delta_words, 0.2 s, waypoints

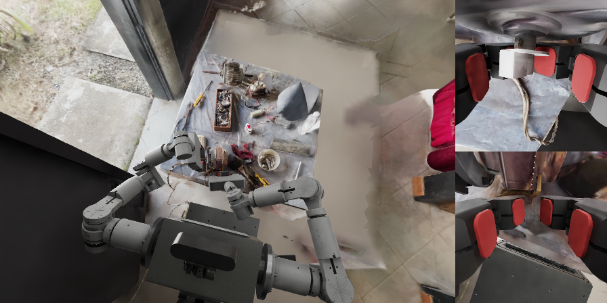R -40 1265 260, -14 92 38, 99 11 10, 23. L -154 1279 339, 10 99 0, 6 -1 -100, 1. Camera 1303, 0 95 30, 100 0 0

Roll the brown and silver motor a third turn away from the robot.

R left 1 down 4 away 3 tipaway 0 close 15 L right 2 up 1 away 1 tipaway 0 close 1
